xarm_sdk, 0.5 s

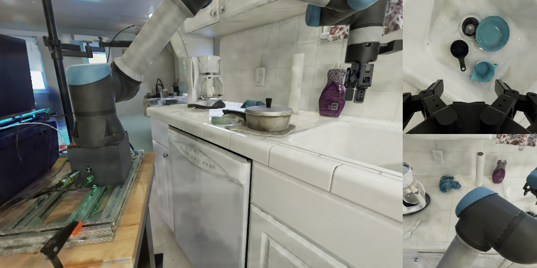R 778 -115 109, -2 -3 -100, -50 -87 4, 85. Camera 232 -642 184, 14 95 -28, 99 -15 -2
arm.set_servo_cartesian([778.3, -115.3, 109.3, 177.9, 0.0, -29.7])
arm.set_gripper_position(848)

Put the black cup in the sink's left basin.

finish()
